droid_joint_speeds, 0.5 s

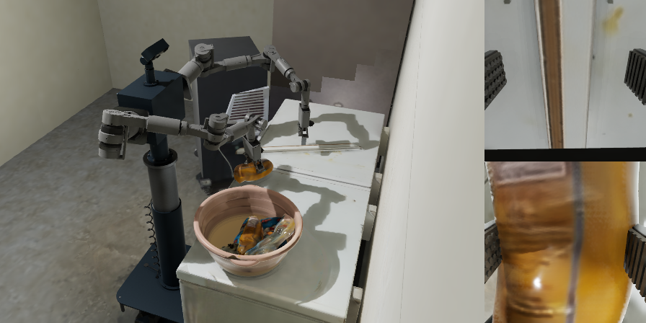R joints -5 104 19 -48 83 69 21, 378 141 67, 0 25 -97, 77 -61 -16, 69. L joints 12 40 -4 -79 -98 71 -62, 531 484 59, 1 0 -100, 40 -92 0, 79. Camera 903 -1476 1269, -28 78 -56, 94 34 0

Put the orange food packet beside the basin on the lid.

[-0.05, 0.02, -0.02, 0.04, -0.04, -0.06, -0.01, 0.65, 0.00, 0.00, 0.00, 0.00, 0.00, 0.00, 0.00, 0.00]
